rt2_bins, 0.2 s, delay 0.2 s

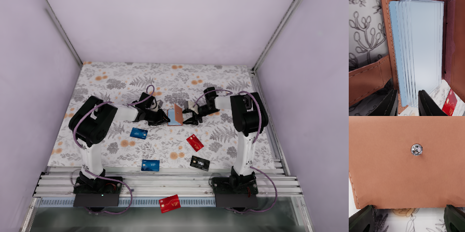R 356 -89 15, -3 81 -59, 100 2 -2, 65. L 329 10 19, 12 -73 -68, -5 -69 73, 21. Camera -110 4 850, 49 -4 -87, 0 -100 4

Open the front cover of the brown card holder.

0 128 127 128 128 127 128 76 128 123 126 125 132 131 224
